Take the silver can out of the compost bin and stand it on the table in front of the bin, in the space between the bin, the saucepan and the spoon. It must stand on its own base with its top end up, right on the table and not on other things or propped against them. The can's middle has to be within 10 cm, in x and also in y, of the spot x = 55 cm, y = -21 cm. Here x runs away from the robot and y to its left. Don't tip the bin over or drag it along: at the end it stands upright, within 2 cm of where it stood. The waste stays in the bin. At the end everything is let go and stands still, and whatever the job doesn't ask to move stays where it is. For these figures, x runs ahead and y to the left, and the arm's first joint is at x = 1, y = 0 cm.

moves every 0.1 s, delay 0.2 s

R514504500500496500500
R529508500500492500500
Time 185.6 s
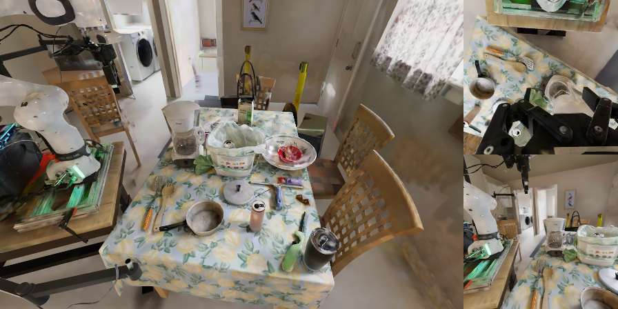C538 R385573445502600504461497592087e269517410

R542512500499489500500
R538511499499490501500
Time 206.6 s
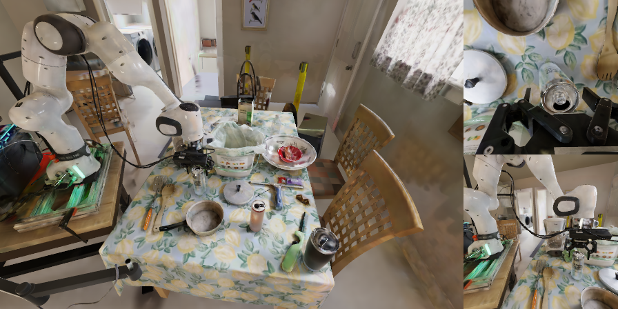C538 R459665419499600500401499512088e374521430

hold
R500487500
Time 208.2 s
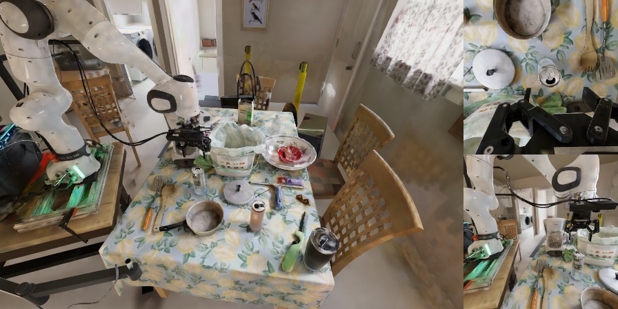C538 R458640419500600499401500513088e359510428

R505500499
R504500499
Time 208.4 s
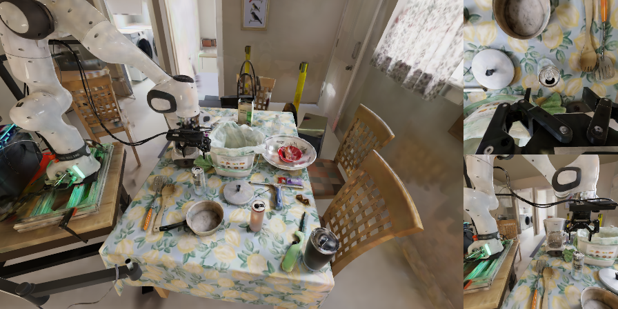C538 R458640419499600499401500513088e359510428

R504500500
R502500500
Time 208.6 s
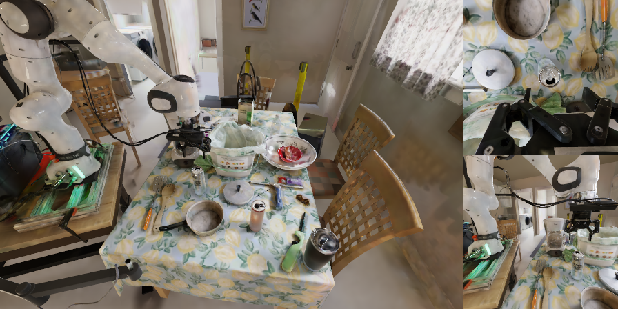C538 R458640419499600499401499513088e359510428

hold
hold
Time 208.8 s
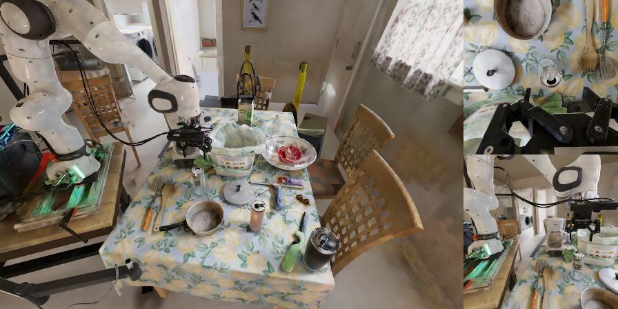C538 R459640419499600499401500513088e360510428

hold
hold
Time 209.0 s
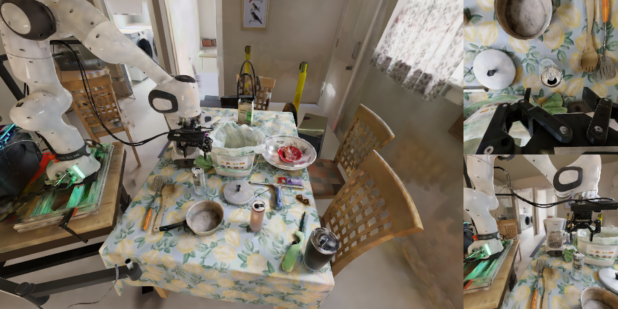C538 R459640419499600499401499513088e360510428

hold
hold
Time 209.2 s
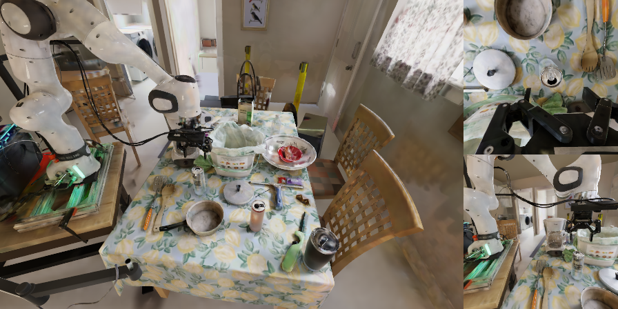C538 R459640419499600499401499513088e360510428

hold
hold
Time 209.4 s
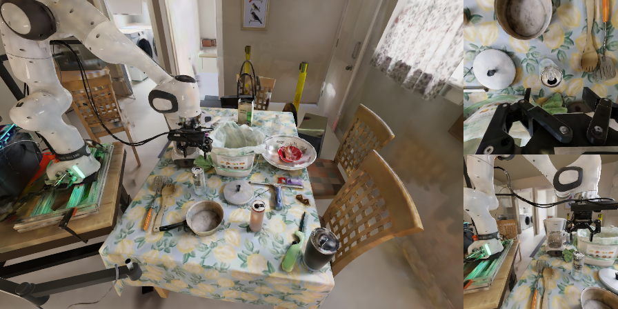C538 R459640419499600499401499513088e360510428

hold
hold
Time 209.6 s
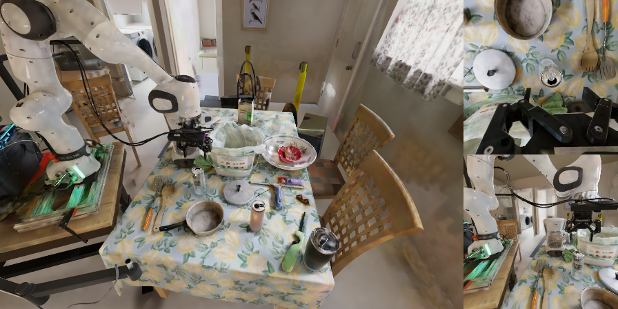C538 R459640419499600499401499513088e360510428

hold
hold
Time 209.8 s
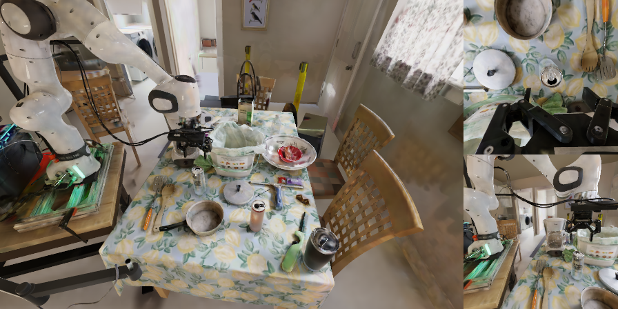C538 R459640419499600499401499513088e360510428

hold
hold
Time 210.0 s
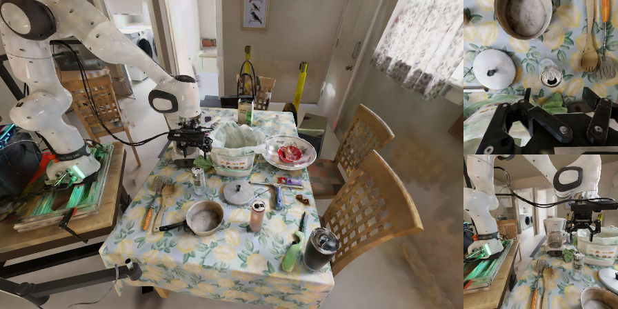C538 R459640419499600499401499513088e360510428

done
